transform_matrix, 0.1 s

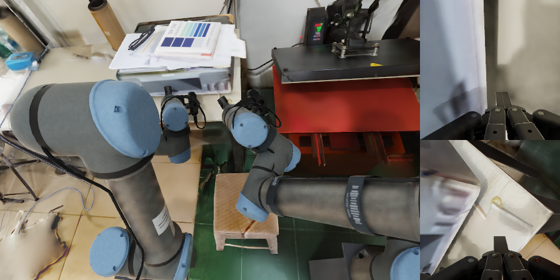R 475 81 273, 69 26 -68, -50 -51 -70, 0. L 575 333 219, 71 38 -59, -63 -3 -77, 1. Camera -4 3 936, 47 17 -87, 8 -99 -15
right matrix: 0.527 -0.498 0.689 0.475 -0.820 -0.511 0.257 0.081 0.224 -0.700 -0.678 0.273; gripper: 0.000
left matrix: 0.309 -0.633 0.709 0.575 -0.925 -0.028 0.378 0.333 -0.220 -0.773 -0.595 0.219; gripper: 0.001

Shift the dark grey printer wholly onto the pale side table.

right matrix: 0.580 -0.430 0.692 0.485 -0.731 -0.650 0.208 0.082 0.361 -0.626 -0.691 0.265
left matrix: 0.305 -0.639 0.706 0.574 -0.927 -0.027 0.375 0.331 -0.220 -0.769 -0.601 0.216; gripper: 0.002
